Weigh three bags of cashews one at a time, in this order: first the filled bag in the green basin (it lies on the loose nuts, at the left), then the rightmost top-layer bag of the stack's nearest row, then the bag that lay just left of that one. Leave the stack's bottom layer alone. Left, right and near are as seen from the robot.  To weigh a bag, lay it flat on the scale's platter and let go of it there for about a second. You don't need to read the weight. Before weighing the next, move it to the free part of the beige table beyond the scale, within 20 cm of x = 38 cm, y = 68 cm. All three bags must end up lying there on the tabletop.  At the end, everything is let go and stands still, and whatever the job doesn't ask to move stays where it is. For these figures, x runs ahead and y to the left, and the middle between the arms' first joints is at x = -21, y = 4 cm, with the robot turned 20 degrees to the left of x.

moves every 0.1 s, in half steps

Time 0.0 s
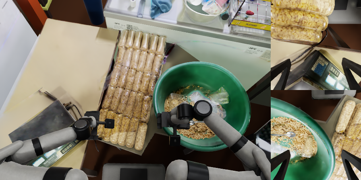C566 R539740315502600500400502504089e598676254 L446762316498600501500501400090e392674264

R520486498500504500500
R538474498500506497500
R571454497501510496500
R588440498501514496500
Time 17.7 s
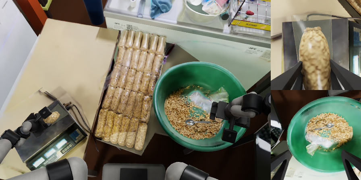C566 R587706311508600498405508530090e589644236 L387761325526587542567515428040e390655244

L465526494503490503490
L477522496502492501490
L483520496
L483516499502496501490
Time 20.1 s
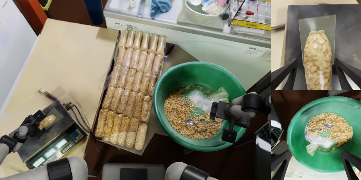C566 R587706311508600498405508530090e589644236 L379767324527583549573515434066e388661246

L474508465505498473500
L478510464505500473500
L484506473508502472500
L486508473507502470500
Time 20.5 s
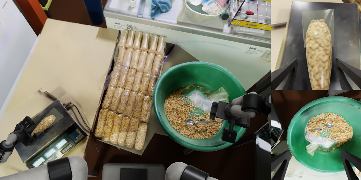C566 R587706311508600498405508530090e589644236 L373767318542573554575505435066e388664247

L496510481501500480460
L503512490498500493460
L511504499500502497466
L510504501500502497484
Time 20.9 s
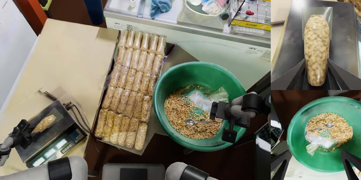C566 R587706311508600498405508530090e589644236 L372768316545571554576502435035e387666248

L509504502500502497484
L509502502500502497484
L510504501
L507504501
L506502500
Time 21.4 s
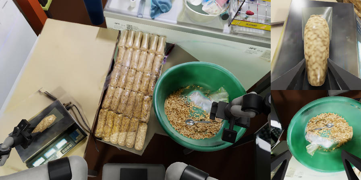C566 R587706311508600498405508530090e589644236 L372768316545571554576501435035e387666248

L506502500
L510482516498498499490
L515462531498494499490
L518436550502490501490
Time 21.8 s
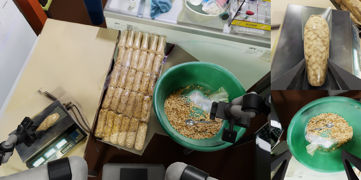C566 R587706311508600498405508530090e589644236 L378766319547571553577497436035e387664247

L501414561503486505490
L487434544505490507490
L481468516505494507490
L481494497500496506490
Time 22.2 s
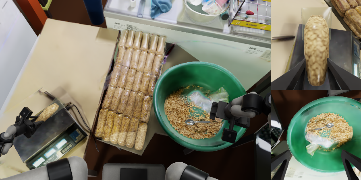C566 R587706311508600498405508530090e589644236 L379756326545570556579499438035e389659245

L483498496499496504490
L483494499500496506490
L483494499500496506490
L487494500
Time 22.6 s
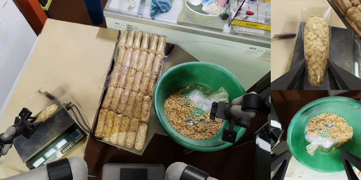C566 R587706311508600498405508530090e589644236 L378756326543571556580500440035e389659245

L494496500
L497498500
hold
hold
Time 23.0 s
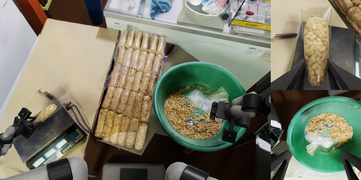C566 R587706311508600498405508530090e589644236 L377756326542571557580500440035e389659245

hold
L513498519500498500490
L526498538500494500490
L537496552501494498490
L542496556501494498490
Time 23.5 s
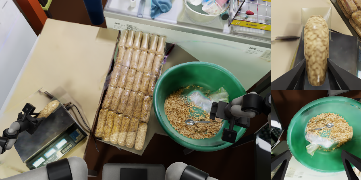C566 R587706311508600498405508530090e589644236 L381756332539572557583501444035e389659246

L540498552501494498490
L541496553503494497490
L541496553503494497490
L543496552501494498490
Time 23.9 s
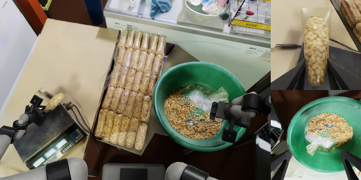C566 R587706311508600498405508530090e589644236 L388756342535572559586501448035e388663248

L543498552501494498490
L543496555503494497490
L543496555503492497490
L544498553503492497490
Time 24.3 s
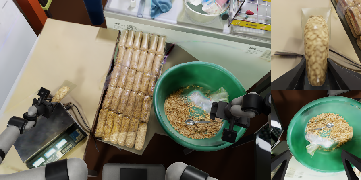C566 R587706311508600498405508530090e589644236 L394756352531572562589501454035e387668251

L544500553503494497490
L546502551501494496490
L543504552501494496490
L540506552501492498490
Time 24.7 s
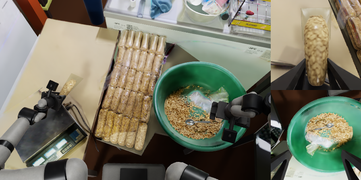C566 R587706311508600498405508530090e589644236 L402756361529572563591501458035e386676257

L538510551501492498490
L543512552503494497490
L540516549501492498490
L540516549501492498490
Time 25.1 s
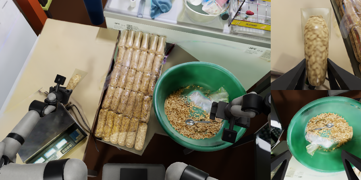C566 R587706311508600498405508530090e589644236 L409760370525572565593500464035e388685263

L542518549501494498490
L541518548503492500490
L542520546503492497490
L542522546503494497490
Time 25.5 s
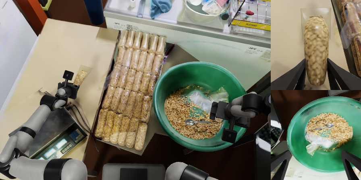C566 R587706311508600498405508530090e589644236 L416764379521572566595500469035e392695271

L538522548501492498490
L542522546501492498490
L544520547501492498490
L542522546501492498490
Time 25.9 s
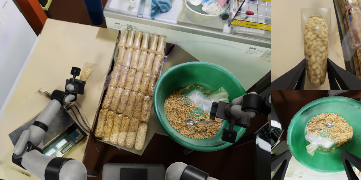C566 R587706311508600498405508530090e589644236 L423770387517572567597501475035e399703278

L538524545503492497490
L539528544503492497490
L533532541501492498490
L532534540501492498490
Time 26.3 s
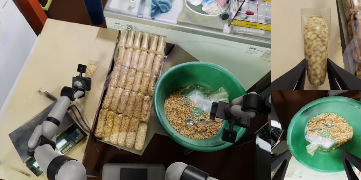C566 R587706311508600498405508530090e589644236 L428777395513572568598501481035e408710285

L526536538501492498490
L523536535503492497490
L521536531503492497490
L521534528503494497490
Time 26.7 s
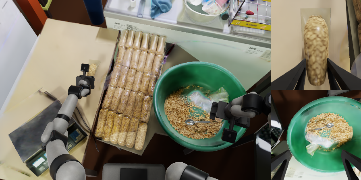C566 R587706311508600498405508530090e589644236 L429785400506572569599502489035e418714291

L520522522
L519516518504498495490
L514514517504496495490
L516514516
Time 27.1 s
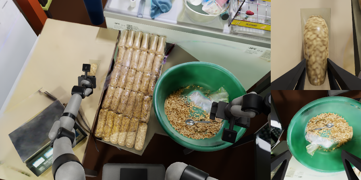C566 R587706311508600498405508530090e589644236 L429790403504572570600502492035e425715294

L518512513
L517506511503500497490
L515506510
L512506507
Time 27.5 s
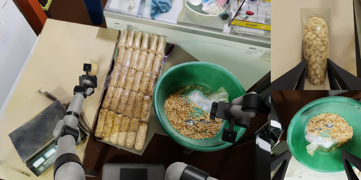C566 R587706311508600498405508530090e589644236 L430791405504571570600502493035e429715296

L513506503500502497538
L511506499500502497538
L511504499500502497528
L508504499500502497508
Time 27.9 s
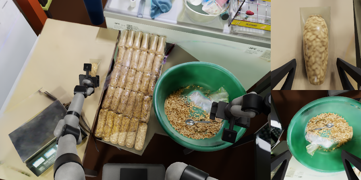C566 R587706311508600498405508530090e589644236 L430791405504571570600502493071e430714297

L508504499
L508504499
L506502500
L500502500
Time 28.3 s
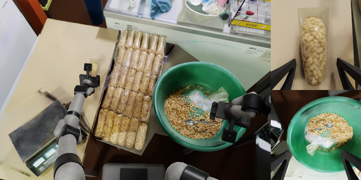C566 R587706311508600498405508530090e589644236 L431791405505571570600501492071e430714297

L493502502
L489500501
L493500499
L496498502
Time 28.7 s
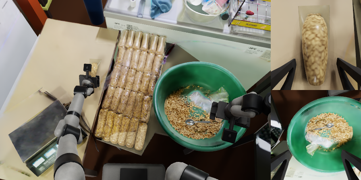C566 R587706311508600498405508530090e589644236 L430792405505571570600500492071e430714297

L496498502
L496496502
L497498500
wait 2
L491472479
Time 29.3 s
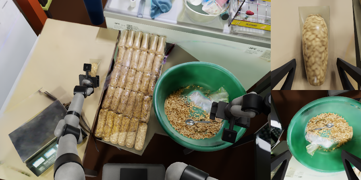C566 R587706311508600498405508530090e589644236 L431791405506571571600500492071e428714296

L484446457
L465438442497504510500
L452446436494510516500
L471468444490520521479
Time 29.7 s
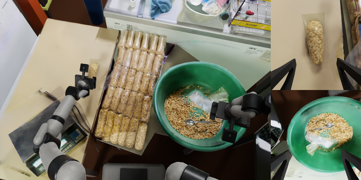C566 R587706311508600498405508530090e589644236 L429777396507571570599505485066e411710287

L489478460491526524479
L505478470492532522490
L508472475493534520500
L501474477493532520500
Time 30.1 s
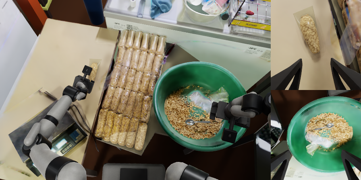C566 R587706311508600498405508530090e589644236 L430773389512576564591517462050e405702284

L501476474493532520500
L505478473493534520500
L505476473495534519500
L502476473496532517500
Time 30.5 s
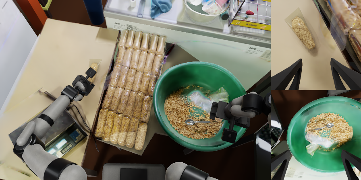C566 R587706311508600498405508530090e589644236 L432769384516580557576527441050e402694283

L502476473496534517500
L505480473497534519500
L509478474499534517500
L513480469499534517500
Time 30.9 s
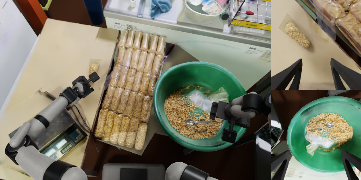C566 R587706311508600498405508530090e589644236 L434765378519584551555534424050e399687280

L511482468501534517500
L513486466503534518500
L514490465503534518500
L519492461503534518500
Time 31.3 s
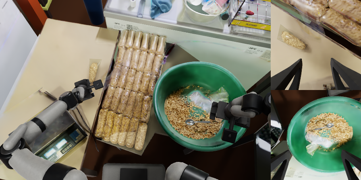C566 R587706311508600498405508530090e589644236 L438763371521585548529541414050e398681277

L521492460504532519500
L522496458506532521500
L523498457507532519500
L525498455507532519500
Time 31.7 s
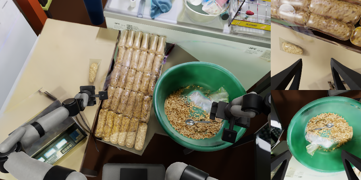C566 R587706311508600498405508530090e589644236 L443762363519586547502548412050e396677273

L525498455508530522500
L526498457508530522500
L528500458506532521500
L522500458508530522500
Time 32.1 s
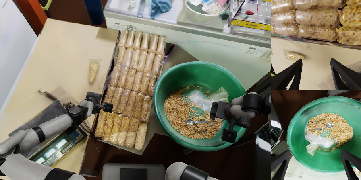C566 R587706311508600498405508530090e589644236 L449763354517586548474551418050e396673271

L523498457508530522500
L527498455506532521500
L524498460506530521500
L525498458506530521500
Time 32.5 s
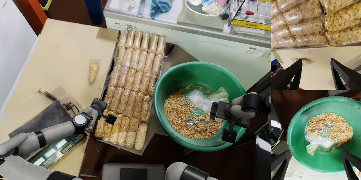C566 R587706311508600498405508530090e589644236 L454763345514586549449549429050e397670270

L529500456505532522500
L532500459506532521500
L539500460506534521500
L543504458504534519500
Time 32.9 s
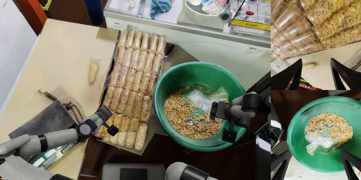C566 R587706311508600498405508530090e589644236 L460764336512586549427541445050e399667270

L545504459504534519500
L545504459504534519500
L545506459503534518500
L548508462503534518500
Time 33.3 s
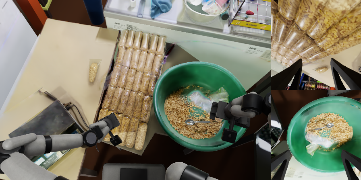C566 R587706311508600498405508530090e589644236 L468765328511587549411531465050e402666273

L548508462504532517500
L550510459504532517500
L549510460503532518500
L549508463504534517500
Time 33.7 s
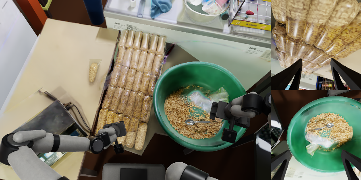C566 R587706311508600498405508530090e589644236 L477767321511586549403520487050e407666279

L551508462504534517500
L546512458503532518500
L549512458503534518500e525516529
L530506473502522510500e507518514
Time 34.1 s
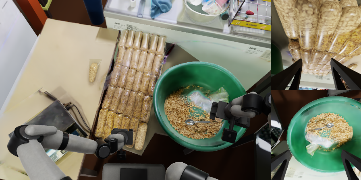C566 R587706311508600498405508530090e589644236 L485769314511586549401507510050e413666284

L525514477499514507500
L524516481502516510500
L529518478502518510500
L514514486500510506500
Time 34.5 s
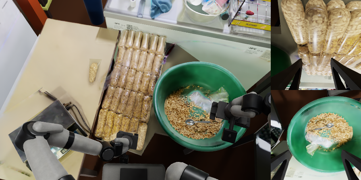C566 R587706311508600498405508530090e589644236 L491771310512586549402502520050e416669288

L506518492e496526505
L503520497500502503500e492530504
L501520496
L500516500
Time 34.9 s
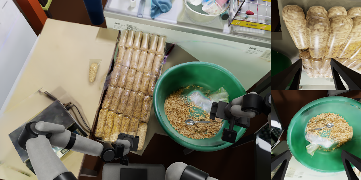C566 R587706311508600498405508530090e589644236 L491775309511587549402501521050e416674289

L504512501502502501500
L506512500
L506512500e494522500
L503512500499502502500e491524498
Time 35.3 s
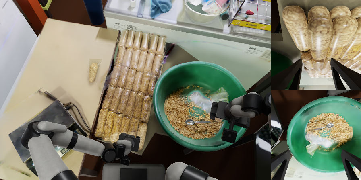C566 R587706311508600498405508530090e589644236 L493777309512586549403500523050e417676290

L501510498
L494506500
L497502503
L497502503
L497500503
L497500503
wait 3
L498512512
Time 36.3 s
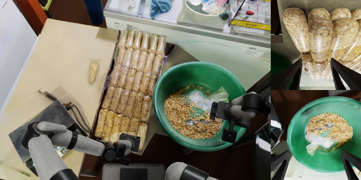C566 R587706311508600498405508530090e589644236 L492778309511587548403500523050e416678290

L498526521
L502528520
L512524507
L516522506
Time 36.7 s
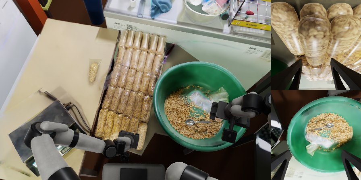C566 R587706311508600498405508530090e589644236 L491783314510586549402498522050e417682291

L512524507
L516524506e506528505
L522524505e508532506
L523526504
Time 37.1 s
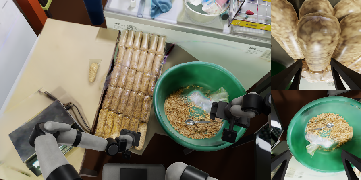C566 R587706311508600498405508530090e589644236 L493788317510586549403499522050e418686292

L521528502
L516516500498502499468
L512504495500502497468
L511498493500502497482
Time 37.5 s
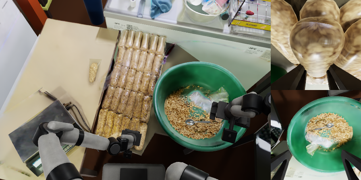C566 R587706311508600498405508530090e589644236 L494791318510587549402499522032e420689293

L511498493500502497487
L510498495498502499487
L510498495498502499487
L508498496
L505498497
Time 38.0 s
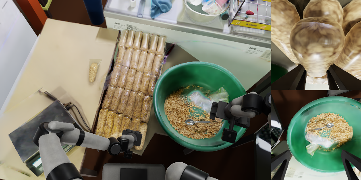C566 R587706311508600498405508530090e589644236 L495791318510586549403499523032e420688293

L498464499
L497430497
L470406511
L441402523
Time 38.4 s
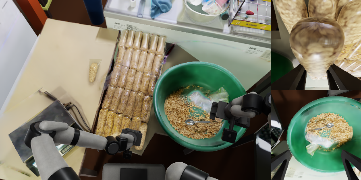C566 R587706311508600498405508530090e589644236 L493777316512587548403500524032e416680290

L450440518
L481478513
hold
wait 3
L472484502
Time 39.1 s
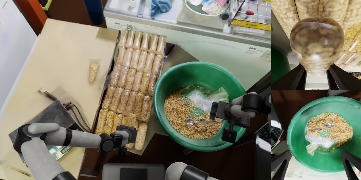C566 R587706311508600498405508530090e589644236 L489771318512587549403500524032e412671285

L445466506500496500490
L409446520502490501490
L397440520502488501490
L395438519502488501490
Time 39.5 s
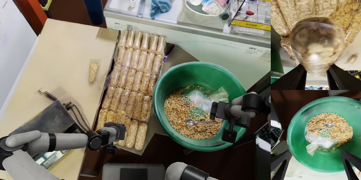C566 R587706311508600498405508530090e589644236 L473762320510587549402500519032e404661273

L399438517502490501490
L417450514503490500490
L433462511503492500490
L445472503500494500490
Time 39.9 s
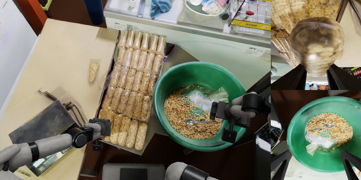C566 R587706311508600498405508530090e589644236 L459753322508587549401500515032e400653257

L441476505500494500490
L438480505502494501490
L432484506502492501490
L434488504502494501490
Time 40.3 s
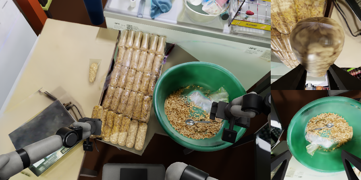C566 R587706311508600498405508530090e589644236 L448749322507587549401501512032e398650248

L434490507503494503490
L434496504502494501490
L435500500
L432504500502496501490
